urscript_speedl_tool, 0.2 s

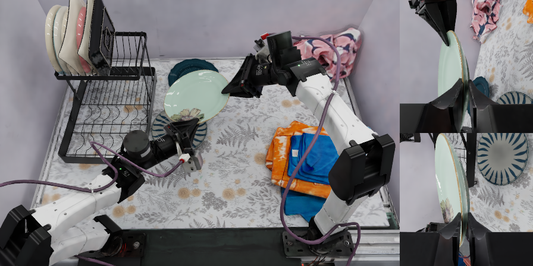R 61 681 552, -73 57 37, 61 79 -1, 7. L -27 702 454, 86 0 51, 25 87 -42, 7. Camera 964, -2 86 52, 100 2 0

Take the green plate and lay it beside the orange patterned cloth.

speedl(in_tool([0.003, -0.012, -0.003, -0.01, 0.00, 0.02]), a=5) # right
rq_move(255) # right
speedl(in_tool([-0.001, 0.008, 0.006, 0.02, 0.03, 0.02]), a=5) # left
rq_move(170) # left
